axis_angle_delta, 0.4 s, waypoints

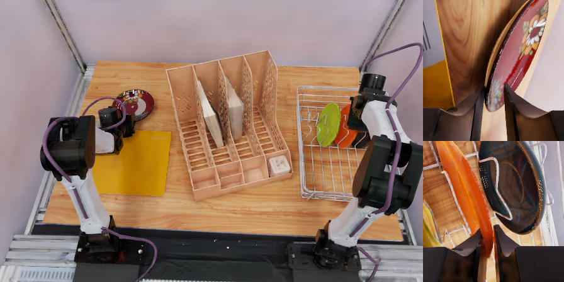R 381 -447 119, 46 -33 -82, -33 -93 19, 7. L 467 323 22, 79 14 -59, 58 8 81, 19. Camera -189 -7 953, 52 3 -85, 3 -100 -2

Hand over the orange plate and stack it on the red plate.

right position: 0.0 0.1 0.3; rotation: 0.98 -0.16 -0.14 0.3; gripper: 0.0
left position: -4.0 -0.6 4.9; rotation: 0.33 0.94 0.12 0.7; gripper: 2.0
